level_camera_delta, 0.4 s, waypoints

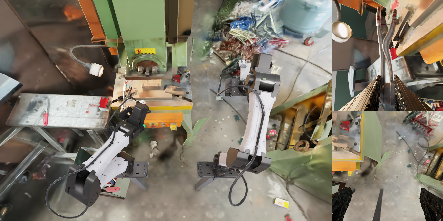R 297 663 466, 3 86 52, 100 -2 -1, 94. L -222 824 456, -46 49 74, 50 83 -24, 20. Camera 984, -2 88 48, 100 2 0

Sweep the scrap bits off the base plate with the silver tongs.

R500500500500500500501 L473479533511497483480
